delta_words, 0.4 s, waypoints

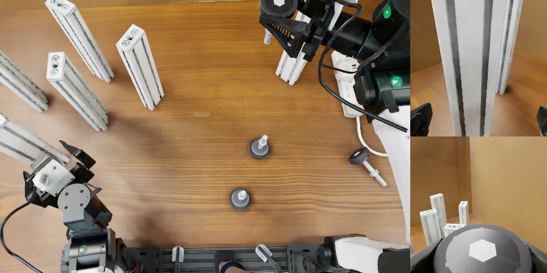R 101 457 366, -89 0 45, 45 1 89, 57. L -354 720 182, -71 16 69, 69 -1 72, 93. Camera 911, -2 95 31, 100 2 0

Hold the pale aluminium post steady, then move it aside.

R right 0 tipaway 0 close 13 L left 5 down 9 near 4 tipnear 1 ccw 2 tipright 1 open 1
